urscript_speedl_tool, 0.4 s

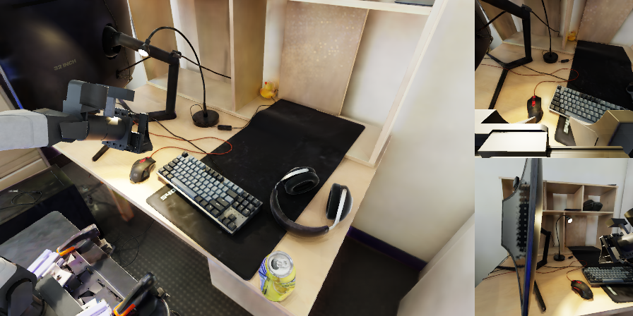R -285 440 577, 30 57 77, 93 0 -36, 74. Camera 621, -1 65 76, 100 2 0

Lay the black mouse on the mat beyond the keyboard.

speedl(in_tool([-0.047, -0.109, 0.146, 0.21, 0.03, -0.20]), a=5)
rq_move(0)
